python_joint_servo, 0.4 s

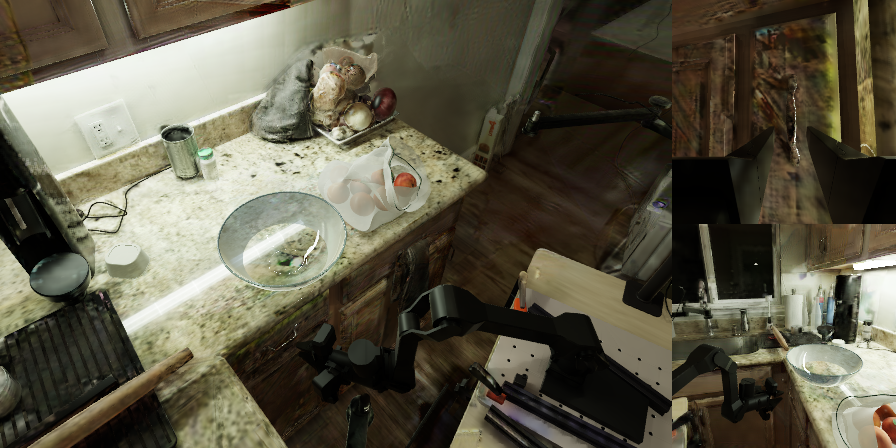R joints 31 164 72 79 22 -79, 504 223 -116, 97 14 -21, 22 -8 97, 29. Camera 169 588 825, 38 -58 -72, -83 -55 0
arm.servo_j([0.535, 2.859, 1.257, 1.378, 0.385, -1.382])
arm.gripper.move(0.029)

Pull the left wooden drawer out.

arm.servo_j([0.495, 2.893, 1.405, 1.266, 0.339, -1.395])
arm.gripper.move(0.030)
